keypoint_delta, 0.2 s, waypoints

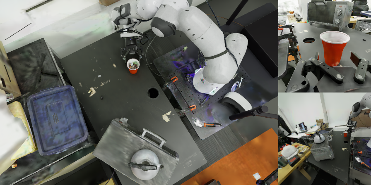R -37 1133 504, 9 23 -97, -100 0 -9, 88. Camera 1187, 0 97 26, 100 0 0

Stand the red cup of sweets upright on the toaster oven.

R505496477503505501494504502
